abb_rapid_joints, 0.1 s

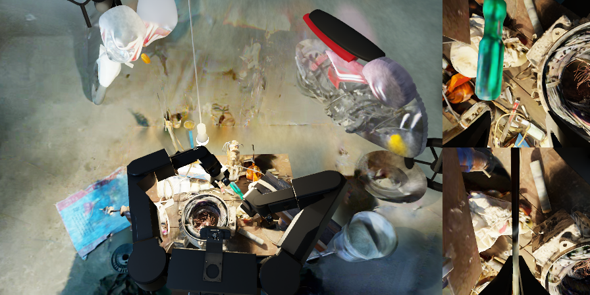R joints -97 35 118 -134 89 55 -71, 302 -160 310, 7 -17 -98, -71 69 -17, 5. L joints 83 -20 -87 79 44 -71 -27, 415 -7 322, -17 -42 -89, -70 69 -19, 51. Camera -107 -27 1446, 54 3 -84, 7 -100 1
T_ROB_R: MoveAbsJ [-97.2,34.6,118.2,-134.4,89.4,54.5,-70.8], vmax, fine, tool0;
T_ROB_R: g_MoveTo 5.1;
T_ROB_L: MoveAbsJ [82.8,-19.8,-87.3,79.2,44.0,-71.2,-27.3], vmax, fine, tool0;
T_ROB_L: g_MoveTo 51.0;

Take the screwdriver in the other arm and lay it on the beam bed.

T_ROB_R: MoveAbsJ [-99.9,42.1,114.6,-136.5,85.8,52.3,-71.8], vmax, fine, tool0;
T_ROB_R: g_MoveTo 0.0;
T_ROB_L: MoveAbsJ [83.8,-20.7,-87.6,80.3,43.5,-72.0,-25.0], vmax, fine, tool0;
T_ROB_L: g_MoveTo 57.2;
